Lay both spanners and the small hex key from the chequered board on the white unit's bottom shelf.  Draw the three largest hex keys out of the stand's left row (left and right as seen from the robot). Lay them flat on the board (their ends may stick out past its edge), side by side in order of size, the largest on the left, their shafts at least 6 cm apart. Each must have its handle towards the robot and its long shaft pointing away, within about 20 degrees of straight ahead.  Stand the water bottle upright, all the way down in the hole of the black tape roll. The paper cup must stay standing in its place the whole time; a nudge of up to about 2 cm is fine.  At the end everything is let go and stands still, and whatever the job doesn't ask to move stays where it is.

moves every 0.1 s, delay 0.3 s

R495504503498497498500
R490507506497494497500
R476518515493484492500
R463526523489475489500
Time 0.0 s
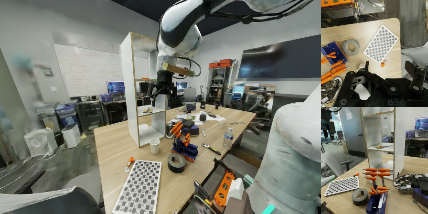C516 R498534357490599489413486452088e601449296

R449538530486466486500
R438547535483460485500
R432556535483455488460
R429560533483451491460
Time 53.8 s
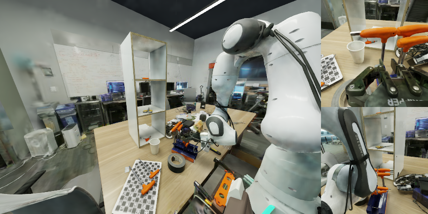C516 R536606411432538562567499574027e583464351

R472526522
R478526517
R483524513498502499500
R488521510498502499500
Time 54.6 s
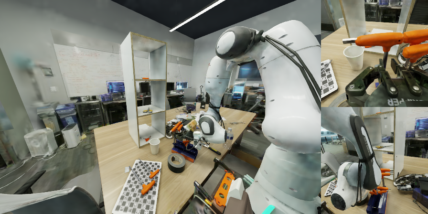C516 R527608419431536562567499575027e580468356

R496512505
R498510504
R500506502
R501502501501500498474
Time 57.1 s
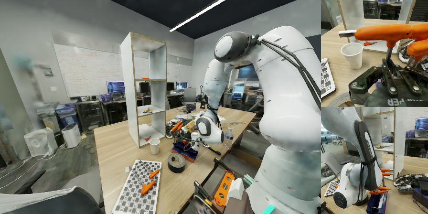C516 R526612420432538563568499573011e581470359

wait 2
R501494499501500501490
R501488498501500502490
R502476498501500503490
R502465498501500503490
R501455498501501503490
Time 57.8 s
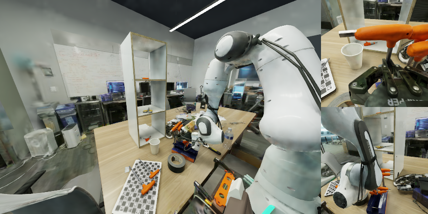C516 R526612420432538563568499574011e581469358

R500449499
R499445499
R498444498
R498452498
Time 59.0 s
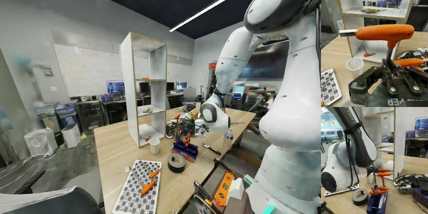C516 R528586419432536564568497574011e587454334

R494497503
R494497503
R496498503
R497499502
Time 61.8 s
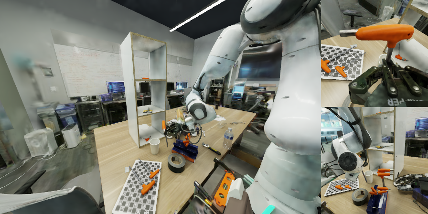C516 R502593396418555518505476597011e580456335

R450514433521456477490
R454519439523457480490
R460528447525457483490
R465536453526457485490
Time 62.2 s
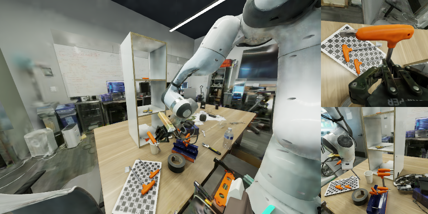C516 R484596374435575493452466581011e572457331

R468542459527457488490
R470546463528456490490
R472549467528456492490
R473550470529456493490
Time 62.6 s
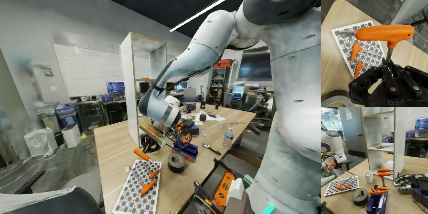C516 R471602356454588490417462540011e562460328

R475551473529456495490
R476550475529456496490
R480547481526459496490
R483544487524463497490
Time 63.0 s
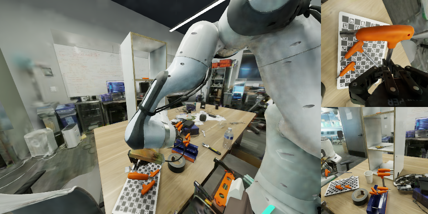C516 R463614344465594499407465490011e548468324

R487542493519470498490
R490542497515476498490
R494539502510483498490
R495535505507488499490
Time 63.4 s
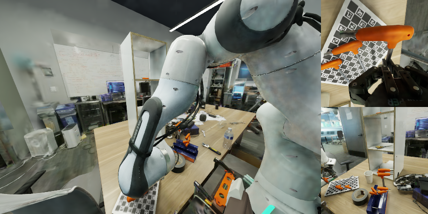C516 R457626335466593510418475449011e536478315

R496529505505491499490
R497524504503493499490
R498520503502494499490
R499516503501495500490
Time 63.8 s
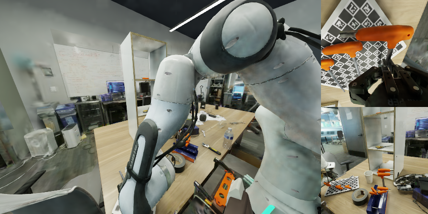C516 R456636334465593514425481436011e529486313

R500513503501495500490
R500511502501495499490e496508507
R500509500501495499490e497506505
R500506499501495499490
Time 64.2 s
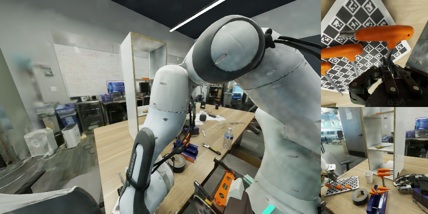C516 R455641335465593515426482435011e526491314

R501505500501496499490
R502505500501496499490
R502505500501496499490
R502505500500496499490
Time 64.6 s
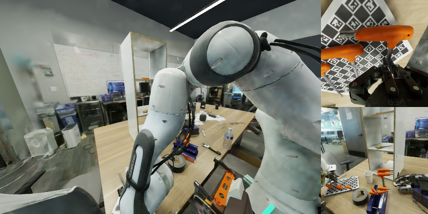C516 R455642335465593515426482435011e526492315

R502504501500497500490
R501502501
Re500500502
hold
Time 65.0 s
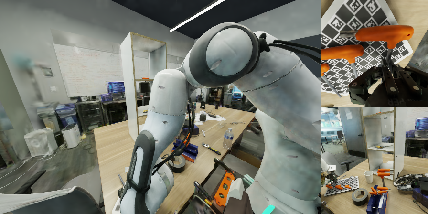C516 R455643335465593514428483433011e525493315

R501499498
R503499499
R504499500
R504499500
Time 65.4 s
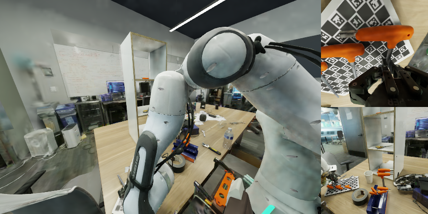C516 R454644335465593513430483431011e525493316

R503499500
R502498500
R501498499
R500497499
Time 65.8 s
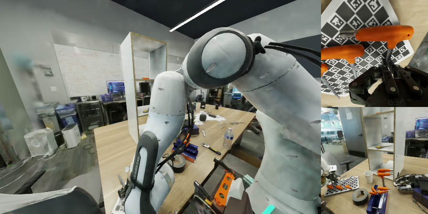C516 R455644335465593513429483432011e525493316

R500497499
R500497500
R500497500
R501498500
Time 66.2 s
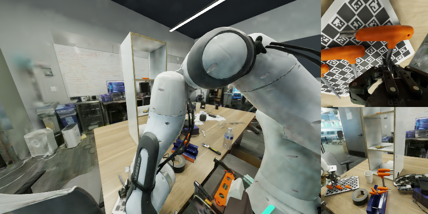C516 R455644335465593514429483432011e525493316

R501498500
R501498500
hold
hold
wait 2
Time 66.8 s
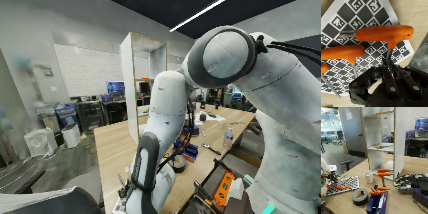C516 R455643335465592514429483432011e525493316

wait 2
R500501500500500499515
R500501500500500499515
R500501500500500499515
R500502499500500499507
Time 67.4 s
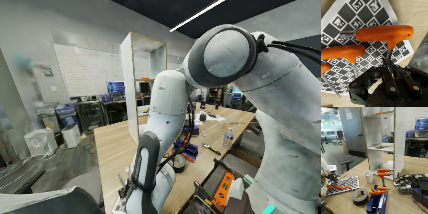C516 R455643335465592514429483432011e525492316

R503495497
R506488497
R513474501497503498500
R520462506494507498500
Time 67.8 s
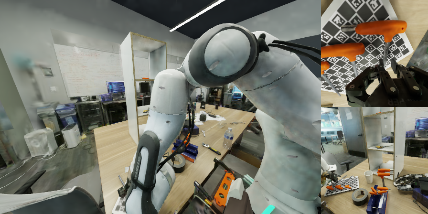C516 R455642336464592514429483432026e526492315

R533459524485517496500
R545460540478525494500
R556461556471533492500
R563460565468537491500
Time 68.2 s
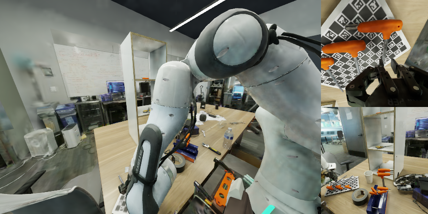C516 R457637336465593513426482435026e530486317

R566460563466540491500
R566460557466541492500
R566461548468542491524
R567463542469542490524
